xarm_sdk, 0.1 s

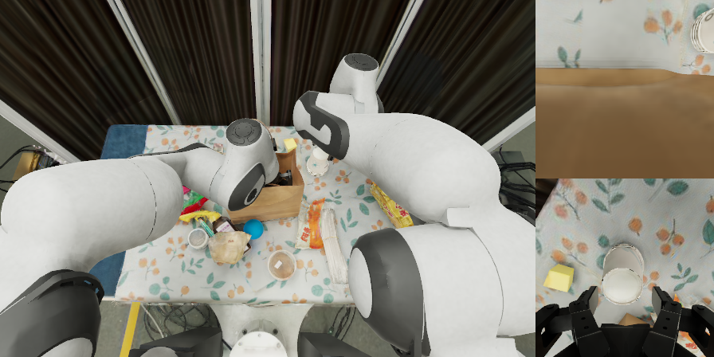R 630 -180 129, -7 8 -99, -75 -66 0, 59. L 494 -26 117, 3 -15 -99, 19 -97 15, 62. Camera 189 -44 900, 40 4 -92, 5 -100 -2
right.set_servo_cartesian([630.4, -179.7, 129.5, -179.9, 5.9, -49.0])
right.set_gripper_position(593)
left.set_servo_cartesian([494.0, -26.2, 116.6, 171.1, 0.2, 11.1])
left.set_gripper_position(615)

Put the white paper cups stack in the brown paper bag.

right.set_servo_cartesian([630.8, -177.7, 121.7, -180.4, 3.6, -49.0])
right.set_gripper_position(718)
left.set_servo_cartesian([494.1, -26.1, 116.6, 171.2, 0.2, 11.0])
left.set_gripper_position(614)
